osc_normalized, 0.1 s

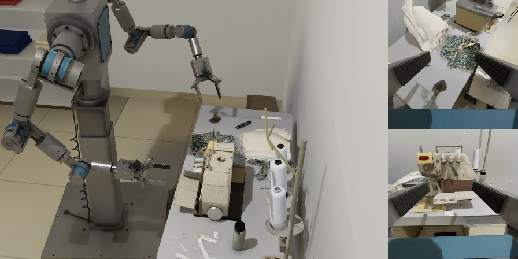R 343 -307 114, 99 -14 -4, -14 -99 -1, 91. L 524 177 171, 29 -61 -74, -91 -42 -1, 92. Base. Camera 464 -1748 1335, -1 82 -57, 100 1 0

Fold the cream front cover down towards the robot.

done
